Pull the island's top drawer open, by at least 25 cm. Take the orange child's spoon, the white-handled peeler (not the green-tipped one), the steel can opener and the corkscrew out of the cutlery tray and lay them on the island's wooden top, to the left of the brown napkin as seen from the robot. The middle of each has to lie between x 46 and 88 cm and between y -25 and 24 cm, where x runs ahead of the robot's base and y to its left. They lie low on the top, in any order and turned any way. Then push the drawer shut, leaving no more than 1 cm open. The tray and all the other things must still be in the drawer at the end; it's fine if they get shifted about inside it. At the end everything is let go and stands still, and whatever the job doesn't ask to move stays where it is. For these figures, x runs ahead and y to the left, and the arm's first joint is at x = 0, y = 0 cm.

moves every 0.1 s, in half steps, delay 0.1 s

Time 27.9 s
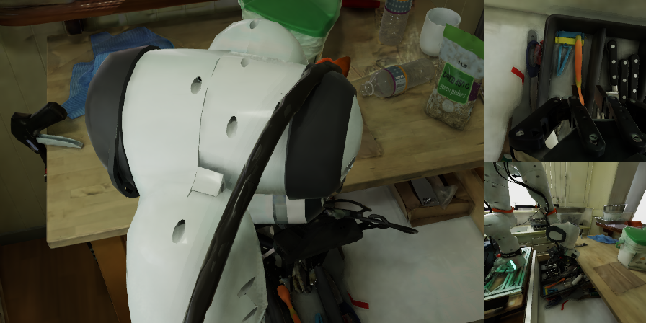C548 R525733386509596474406499465029e494576335

R497508492506498505500
R497502494506498505500
R497502492506498503500
R497502492506498503500
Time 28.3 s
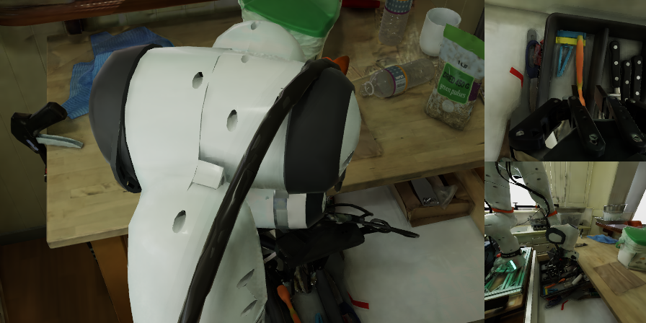C548 R525734386508596474407498464029e495577337

R497502490
R495500490
R496496494
R496494498
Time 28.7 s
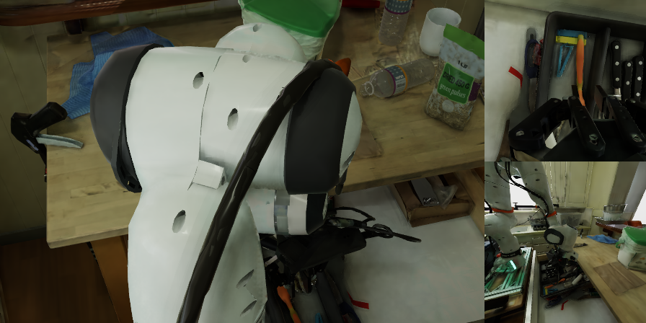C548 R525735385507597476407498464029e495577336

R496492500
R498494500
R498496500
hold
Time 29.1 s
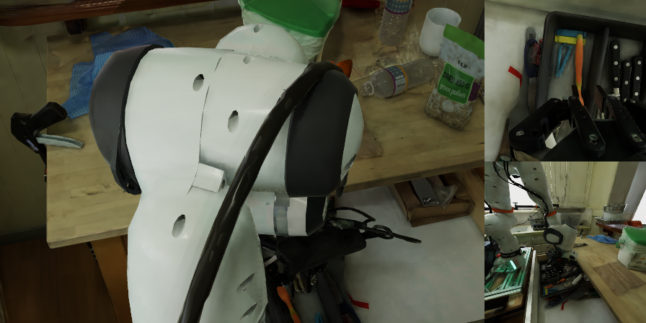C548 R524734385507597477407498464029e495577335

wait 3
R503512492
R505524484
R511556467
R520584452
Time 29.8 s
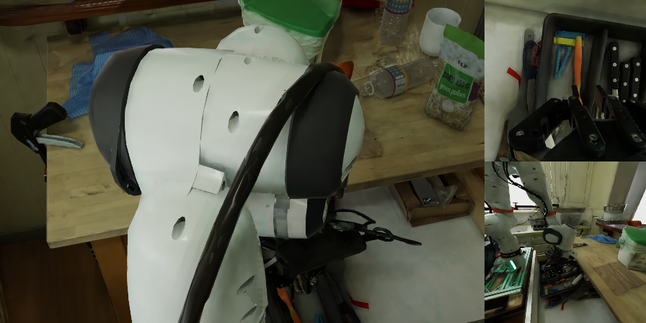C548 R524735383506597477407498464029e495577337

R524602448
R526606450
R519598468
R511590483
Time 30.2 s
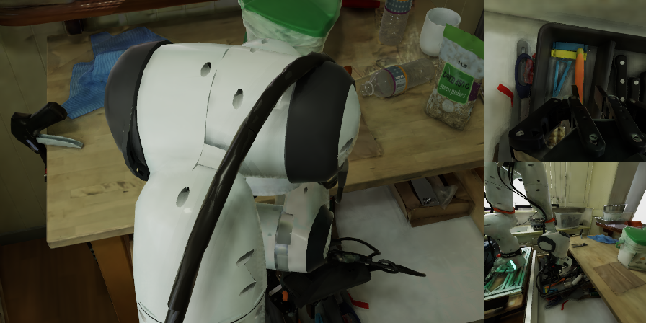C548 R527746376507597477407498464029e496581343

R504574496
R502562504
R503546510
R503532512
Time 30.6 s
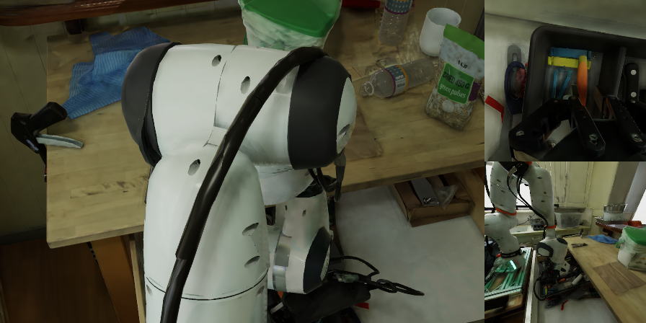C548 R527754373507597477407498464029e497587351

R503524512
R501520510
R501518510
R499518508
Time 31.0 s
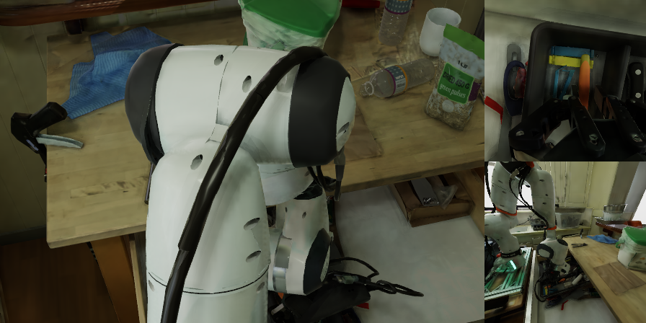C548 R528756373507597477407498464029e498588353

R501516508500502500471
R500514504500502500471
R500508502500500500475
R500504500500500500484
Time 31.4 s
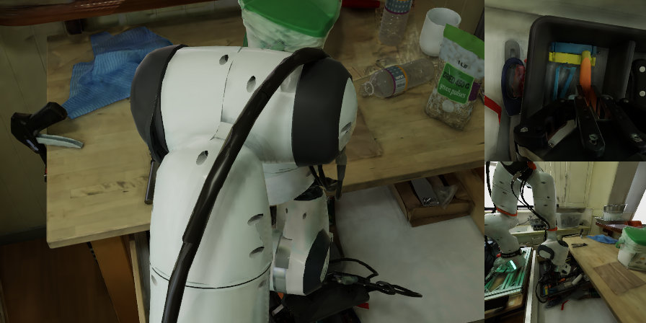C548 R528758374507597477407498464015e498590355

R500502500500500500486
R500502500500500500486
R500502500500500500486
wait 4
R500488500
R500472500
R498434504
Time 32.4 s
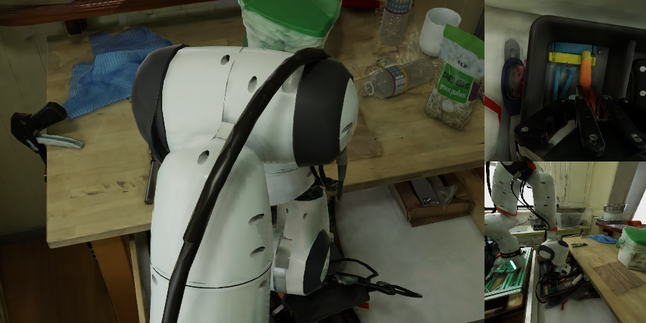C548 R528758374507597477407498464015e499589354

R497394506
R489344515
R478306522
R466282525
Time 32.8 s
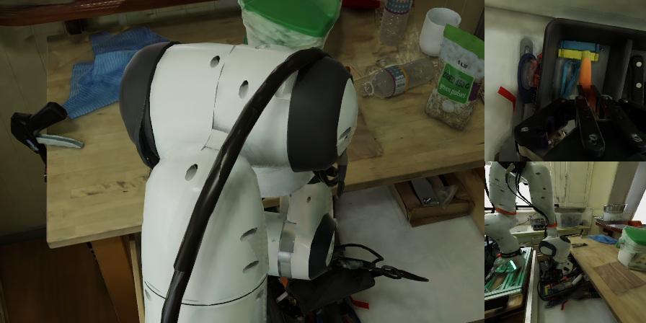C548 R530748378508597477407499463015e497584346

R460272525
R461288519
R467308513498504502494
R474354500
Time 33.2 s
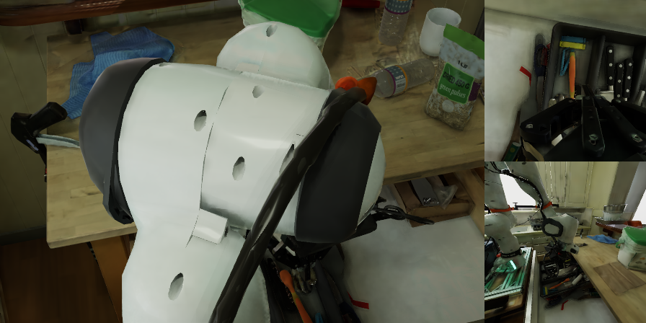C548 R526715387506597478407498463000e496571320

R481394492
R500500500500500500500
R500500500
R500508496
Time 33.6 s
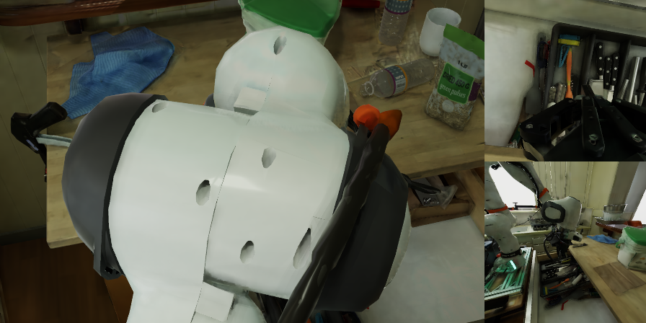C548 R525706389505598479407497463000e497569310

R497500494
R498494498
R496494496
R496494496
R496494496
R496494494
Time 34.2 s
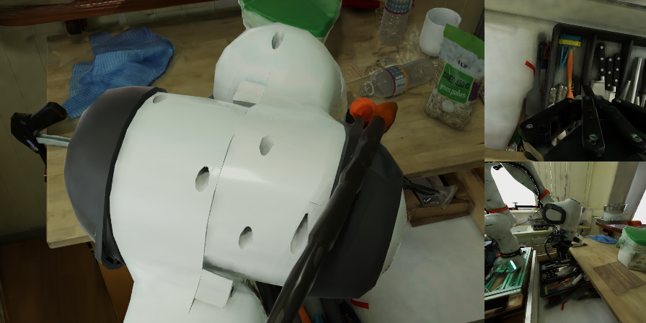C548 R525707389506598479407497463000e497570312

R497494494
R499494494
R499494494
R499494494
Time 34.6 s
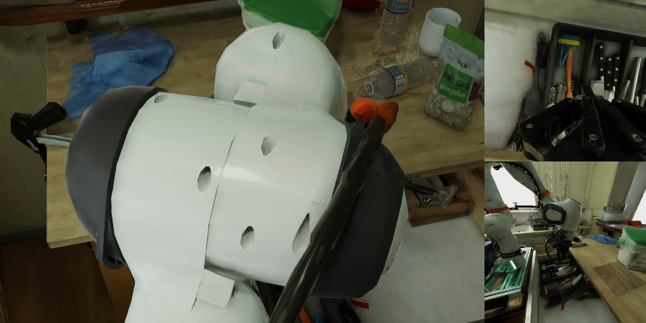C548 R525707389505598479407497463000e497570311

R499510494502500502514
R502528496504502502507
R504580498510502503510
R504628504518502504500
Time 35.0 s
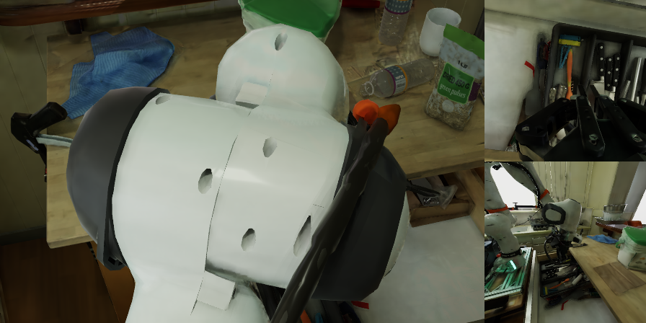C548 R525709389505598481407498464009e497570314

R506668505521502506511
R512688505520502504507
R520660504514500501511
R524628502510500497507
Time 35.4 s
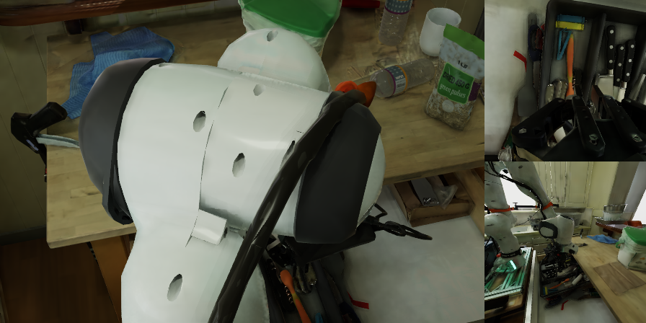C548 R524727390500600491406497465022e496573325

R520582502506498497500
R516546505
R513522507
R511512509
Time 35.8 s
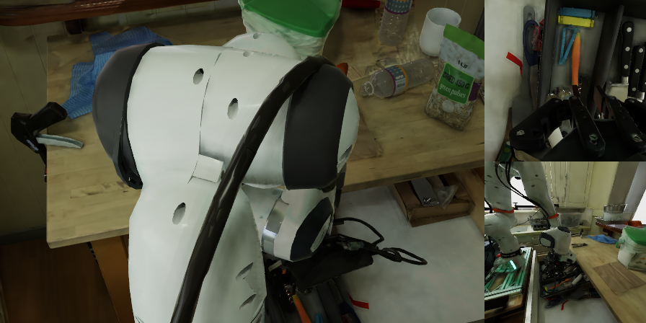C548 R525739389501600493407498464027e495578338

R508512505
R508512501
R506512499
R504510500
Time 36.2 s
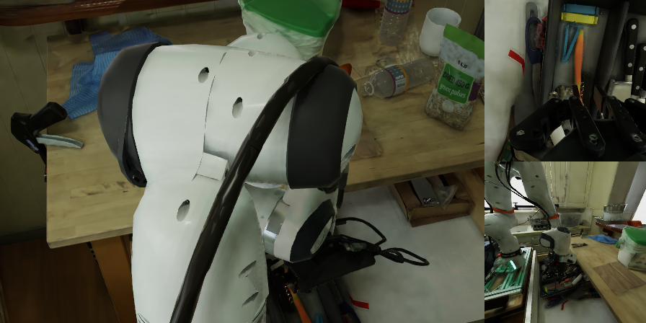C548 R526739390501600495407499464027e495579339

R500506500
hold
hold
hold
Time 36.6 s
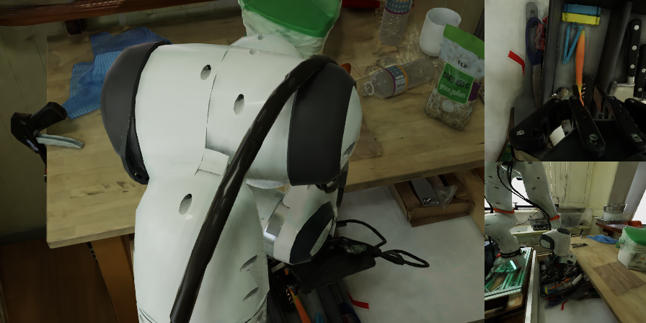C548 R527740390501600495407499464027e496579341

hold
R501508494
R503520488
R508544477
R511564467498498500500
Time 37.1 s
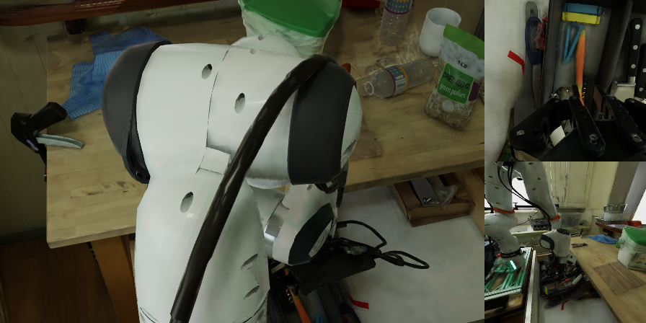C548 R527741390501600495407499464027e496580342

R511572467
R508572473
R505560486
R502548496
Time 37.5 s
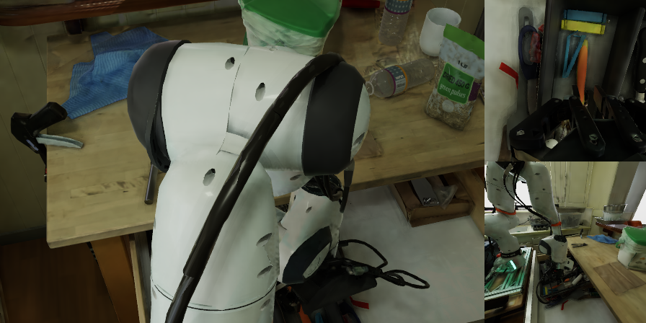C548 R528752385501600494407499464027e500586349

R502538502
R502532504
R502528502
R502526502
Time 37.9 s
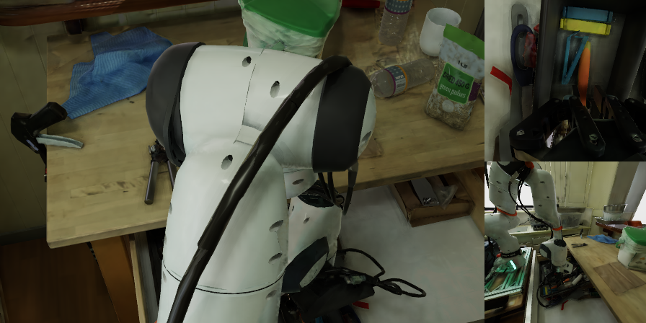C548 R528757385501600494407499464027e503590354

R502518500
R502512500
R502506502
hold
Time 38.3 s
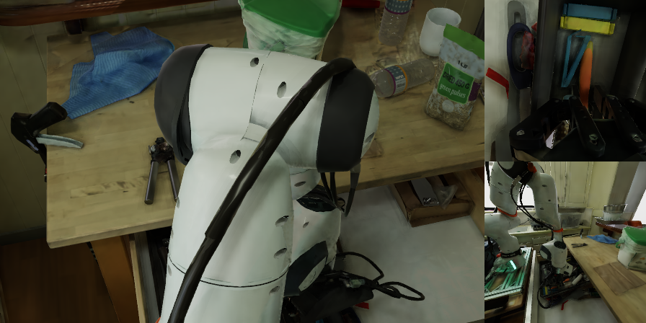C548 R528759385501600494407499464027e504592355

R502502502502498500473
R500502500502498500473
R500502498500500500477
R500502496500500500486
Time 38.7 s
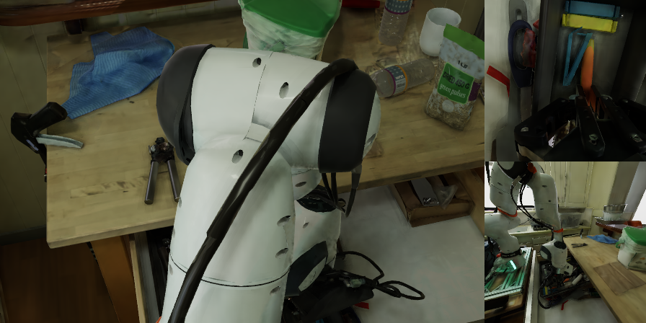C548 R528759386501600495407499463014e505592356

R500502496500500500488
R500502496500500500488
R500500496500500500488
R500500496
R500500496
R500500496
R500500496
R500486496
R500472496
R500432498
R498392500
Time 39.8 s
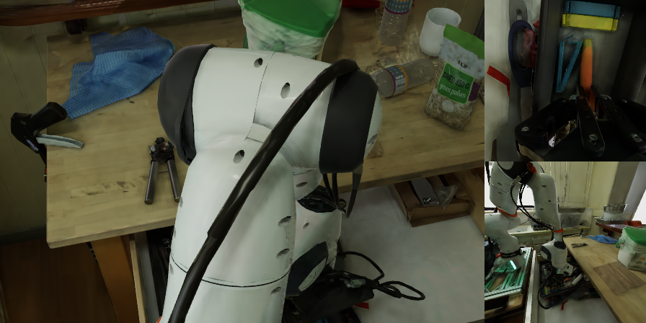C548 R529759386501600495407499463013e504591354

R486340505
R473304508
R458280508
R448274502499504506490
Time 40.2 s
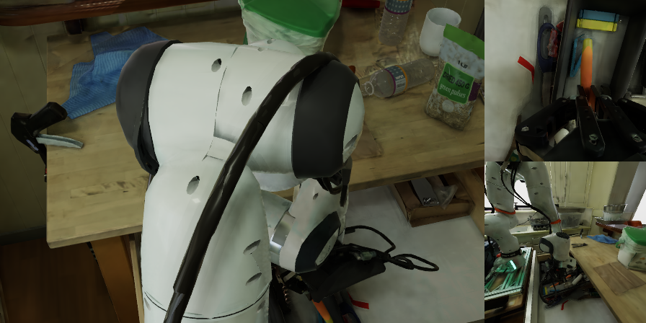C548 R532737391505600495408502461013e498579338

R449290494501506508490
R457308490501506506490
R469354485500506504490
R479392484
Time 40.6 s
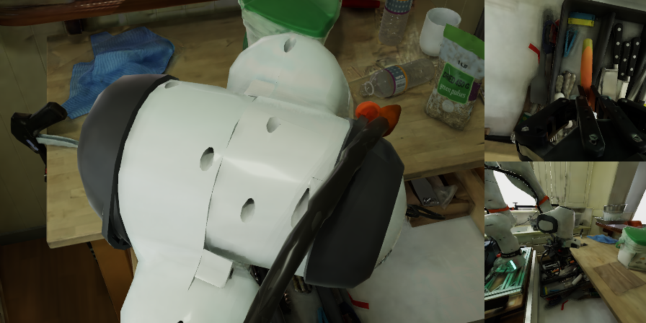C548 R527710393502600496408500462013e498570311

R487436483
R491466483494504501490
R495482484494502499490
R495488486494502499490
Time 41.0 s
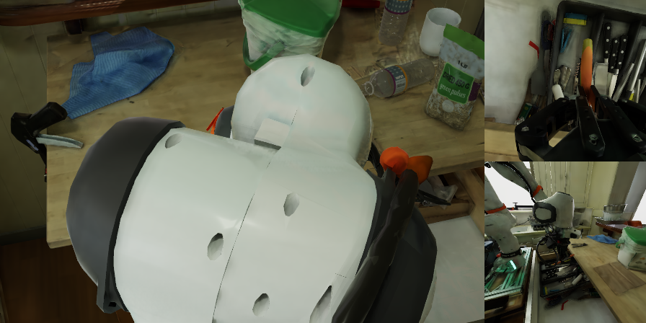C548 R525703393500600497407499462013e499569301

R497488486494502499490
R497488486494502499490
R495488490
R496490496
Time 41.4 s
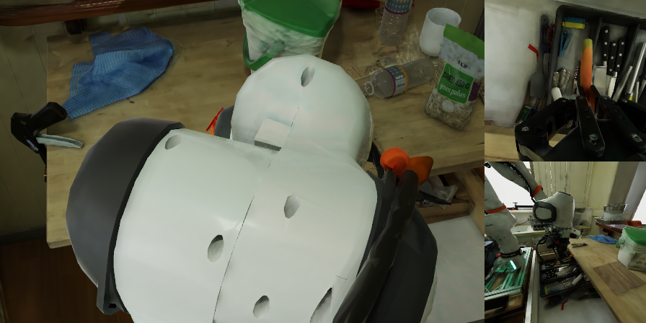C548 R525703392501600495407499462013e499569301

R498492498
hold
hold
hold
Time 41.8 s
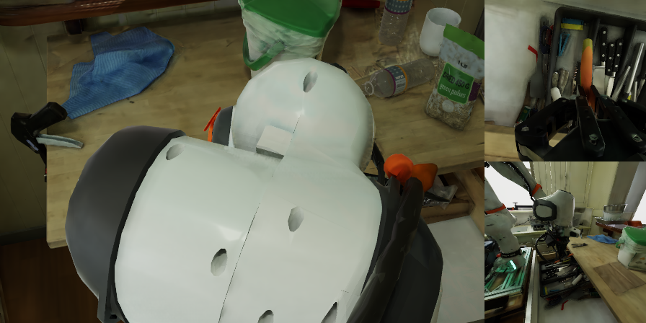C548 R525701391501600494407499463013e499569300

hold
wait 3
R491502509
R482502520500502500490
R458502548
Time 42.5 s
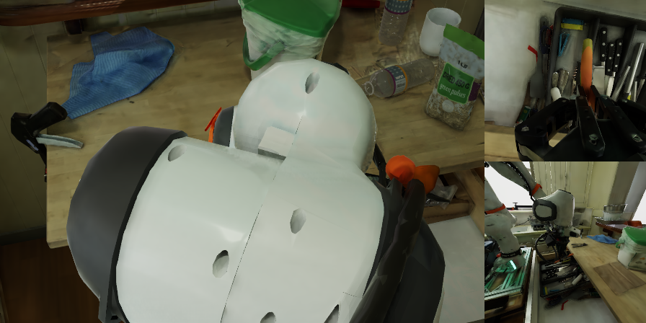C548 R524701392501600495407499463013e499569300

R436502574500506500490
R408504604500508500490
R390508628498510498490
R381512641496510498490
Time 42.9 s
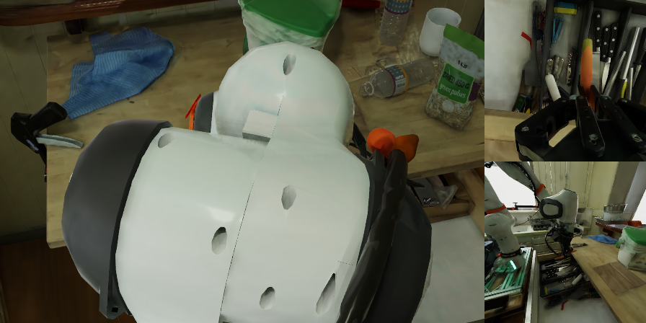C548 R515699401501600497406499465013e498569305

R378516647496510498490
R380520649494510499490
R382522649494510499490
R393530638494510499490
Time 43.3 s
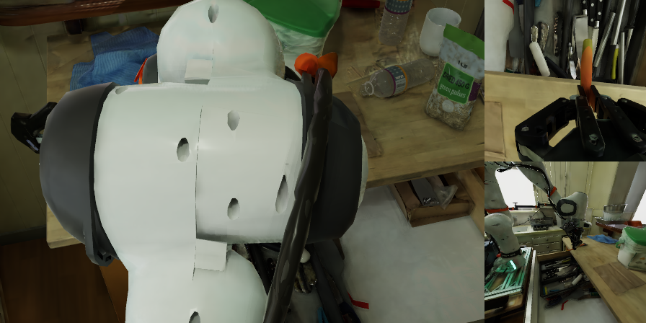C548 R494698423501600497405500469013e490572322

R404536625494510501490
R430558598494508501490
R450576578494506501490
R472584553494504501490
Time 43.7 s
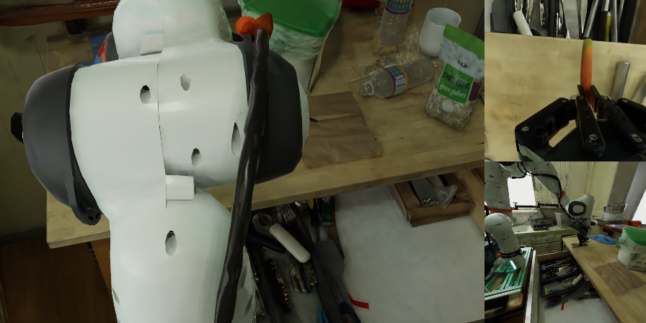C548 R482700437502600497404501471013e484576334

R483582538496504502490
R490572525
R492562521
R492548519
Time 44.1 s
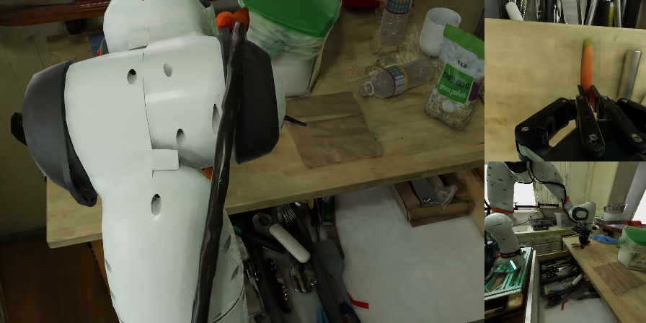C548 R481708440503600494404502472013e480581342

R491536517
R491530515
R491526515
R491526513503502506523
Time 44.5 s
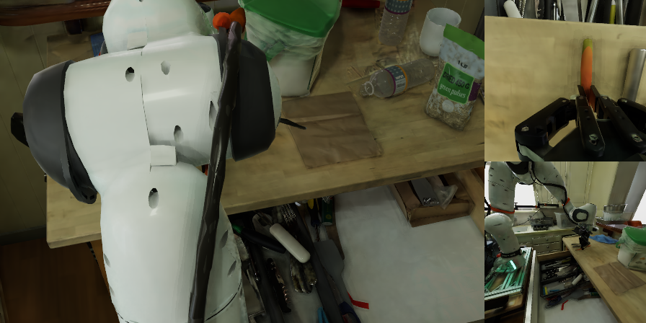C548 R481710441504600494404502473013e480582344

R491526513503502506523
R495512510502498504522
R499494508502496502512
R504454504504492502500
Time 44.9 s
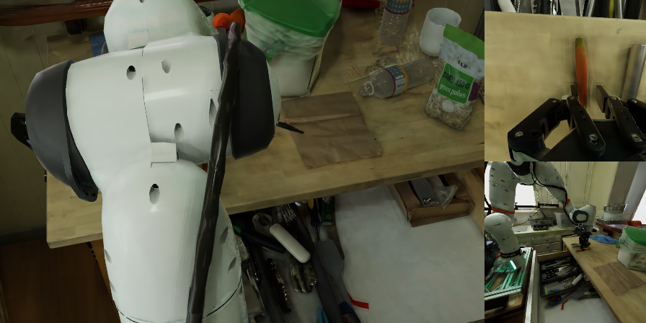C548 R480712442502600495404500473036e480582344

R510422497506488503500
R539418469508484503500
R569426440510480503500
R610452400510478503500
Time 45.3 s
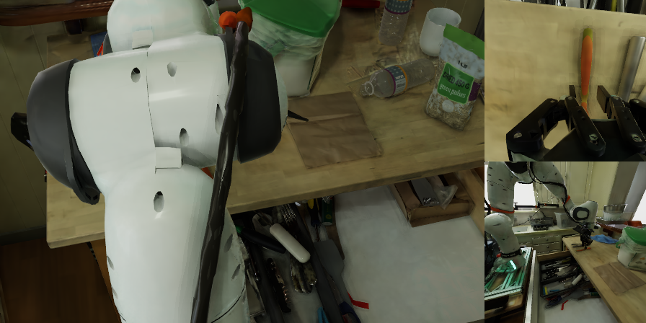C548 R483703444500600500405500468036e483579340

R636474376510476503500
R649488361512476503500
R648494357514474503500
R637506362516472503509
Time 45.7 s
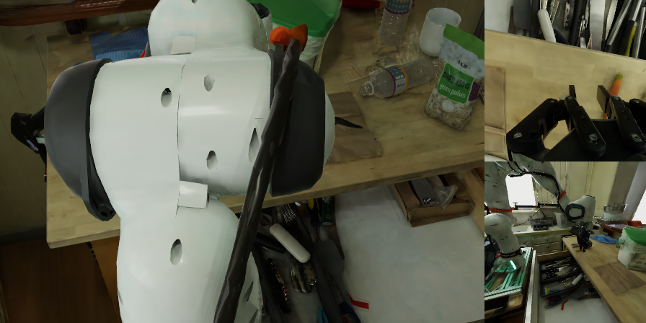C548 R506702430499600505409501458036e490574328

R627518367518472504509
R597562395518470504506
R570600424519472506500
R538624455516474505500
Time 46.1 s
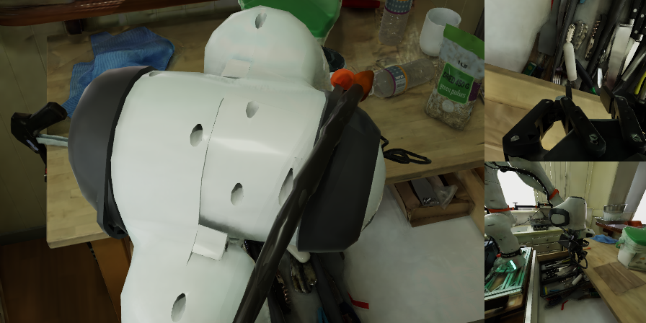C548 R523706416496599512414503449045e495572321

R524634478512478499500
R519612490506482496500
R514586497501486494500
R510548505502490496500
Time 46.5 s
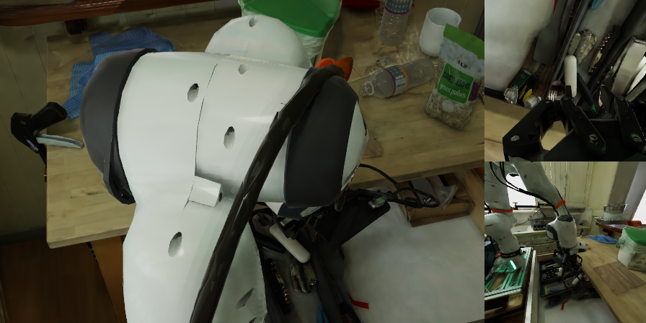C548 R527726411492598518420504440045e494576333

R509518509504494498500
R507502509
R504494506
R504494502
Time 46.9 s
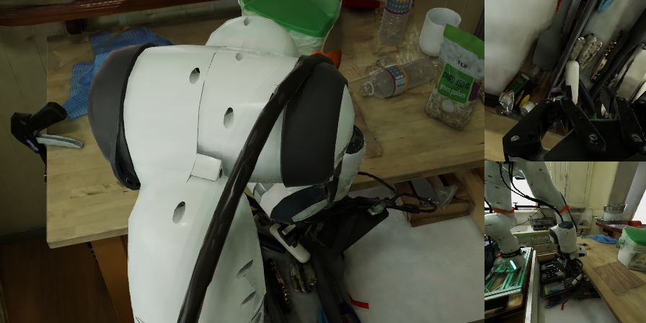C548 R528729412492598518421505439045e494578339

R502494500
R502494500
R500496498
R498496498
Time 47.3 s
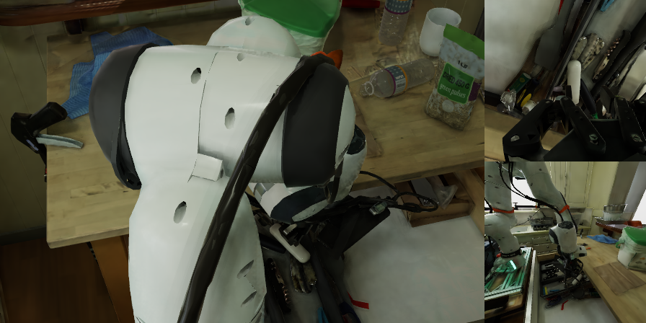C548 R528729413493598519421506438045e494578339

R498496498
R498496498
R498496498
R498496498
R498496498
R498498496
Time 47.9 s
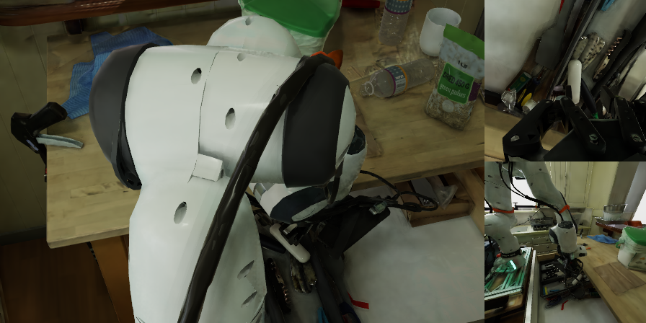C548 R528728413493598519422506438045e494578339

R498498496
R497500494
R498500496
hold
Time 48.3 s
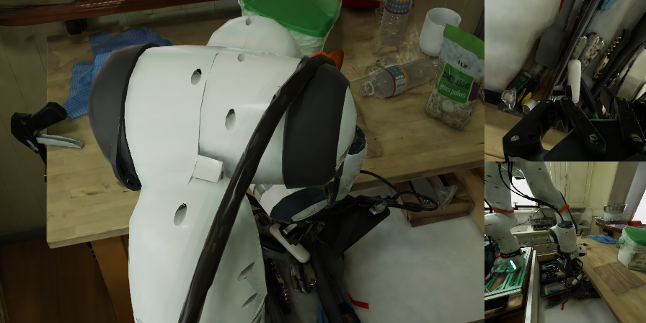C548 R528728413493598519422506438045e494578338

hold
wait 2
R498514504
R499528510
R498564522500498500500
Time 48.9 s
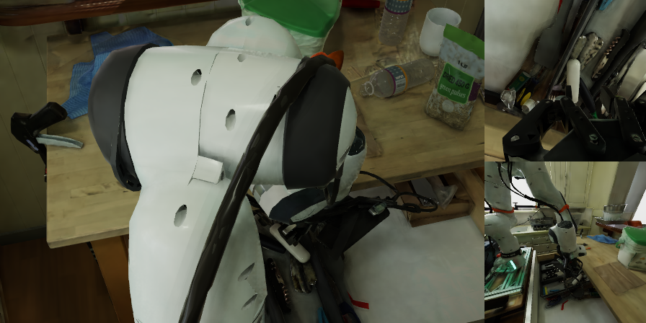C548 R527728412492598520421506438045e494578339

R501598534498496498500
R505618540496496496500
R508628544496496496500
R509620537496496496500
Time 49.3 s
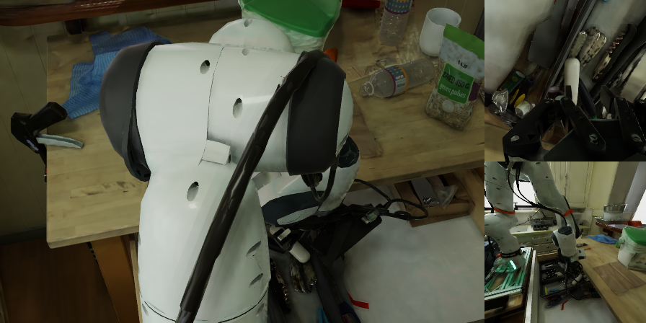C548 R525739415491598520422506437045e495584347

R511606533
R512586527
R510570523
R510550519
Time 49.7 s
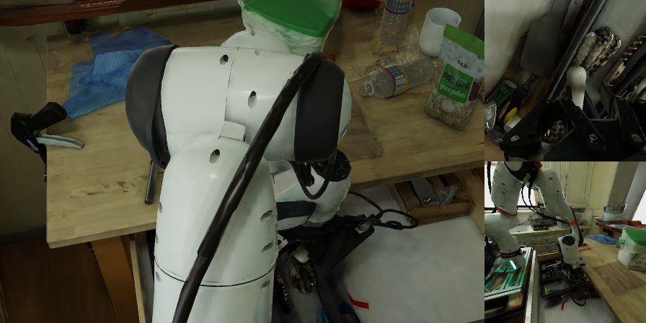C548 R525750417491598519423505436045e498592357

R509536517
R509526515
R507522513
R507522511
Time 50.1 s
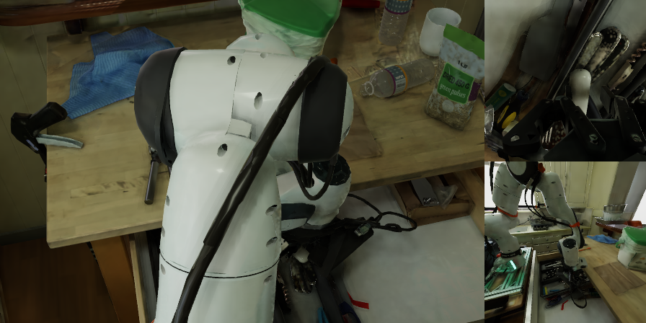C548 R526752418491598519423506436045e499594359

R505522510
R504522506500502498460
R504516504500502498460
R504510502500500498460
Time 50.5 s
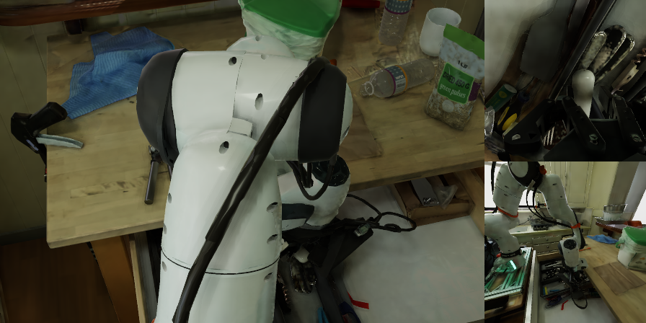C548 R526753419492598519423506436036e499595360

R502504500500500500469
R500502500500500500472
R498502498500500500472
R498500498500500500472
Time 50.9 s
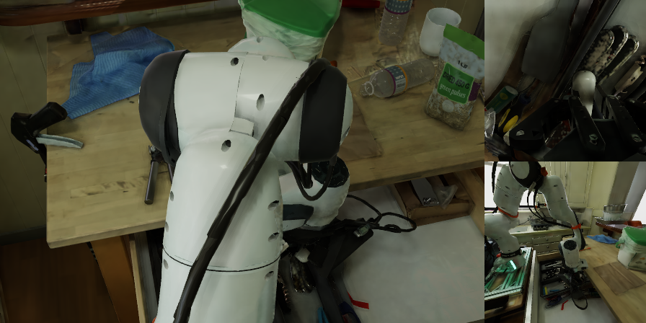C548 R526754420493598519423507437028e499596361

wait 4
R500486496
R499472492
R504440474
R508408457
